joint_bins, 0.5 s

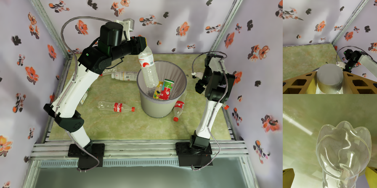R joints -16 131 109 -77 8 -55, 381 -438 54, -19 -9 -98, 64 -76 -6, 90. L joints -43 98 128 -48 0 -29, 351 -8 484, 71 -63 -32, -46 -76 46, 29. Camera -180 -1 942, 51 -1 -86, -2 -100 0

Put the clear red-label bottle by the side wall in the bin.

127 129 117 141 129 128 246 116 149 124 126 124 145 66
